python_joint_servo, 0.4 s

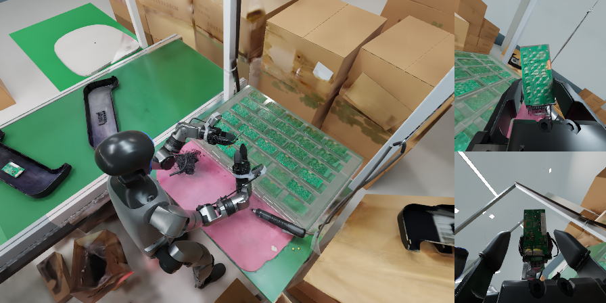R joints -46 -7 -33 27 58 51 69, 353 -90 229, 39 49 78, 75 32 -58, 69. L joints -58 4 14 3 -36 63 -37, 354 -50 240, 36 -92 14, -81 -24 53, 48. Camera -54 -431 1000, 39 40 -83, 71 -70 0
right.servo_j([-0.805, -0.119, -0.574, 0.478, 1.015, 0.891, 1.210])
right.gripper.move(0.069)
left.servo_j([-1.019, 0.066, 0.240, 0.054, -0.636, 1.103, -0.641])
left.gripper.move(0.048)

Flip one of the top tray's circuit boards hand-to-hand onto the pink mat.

right.servo_j([-0.805, -0.116, -0.571, 0.479, 1.014, 0.890, 1.207])
right.gripper.move(0.068)
left.servo_j([-1.032, 0.069, 0.247, 0.034, -0.645, 1.096, -0.639])
left.gripper.move(0.037)
